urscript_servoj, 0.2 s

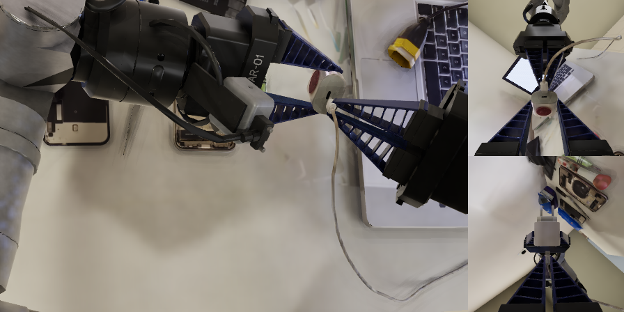R joints 13 -20 4 -116 -93 55 -40, 300 -46 182, 51 83 -25, -65 18 -73, 10. L joints -27 17 -12 -68 103 80 -126, 330 -45 156, -13 -98 -13, -68 18 -71, 42. Camera 129 213 708, 23 -27 -94, -7 -96 26
servoj([0.2355, -0.3523, 0.0760, -2.0243, -1.6311, 0.9600, -0.7002]) # right
rq_move(230) # right
servoj([-0.4666, 0.2964, -0.2124, -1.1858, 1.7985, 1.3967, -2.1925]) # left
rq_move(152) # left

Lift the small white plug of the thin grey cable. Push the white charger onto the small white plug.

servoj([0.2070, -0.3682, 0.0811, -1.9775, -1.6566, 0.9457, -0.7233]) # right
rq_move(255) # right
servoj([-0.4669, 0.2972, -0.2134, -1.1859, 1.7993, 1.3963, -2.1921]) # left
rq_move(255) # left
